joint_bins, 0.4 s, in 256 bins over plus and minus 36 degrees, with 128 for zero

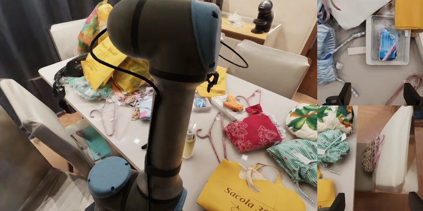R joints -73 -54 -111 -79 84 16, 369 -352 419, 47 2 -88, 1 -100 -2, 88. L joints -66 -108 -97 -67 90 -28, 587 412 132, 0 0 -100, 78 -62 0, 74. Camera -119 -4 707, 55 54 -64, 70 -71 1

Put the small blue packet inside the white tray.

128 128 128 128 128 128 255 129 138 126 121 128 129 255
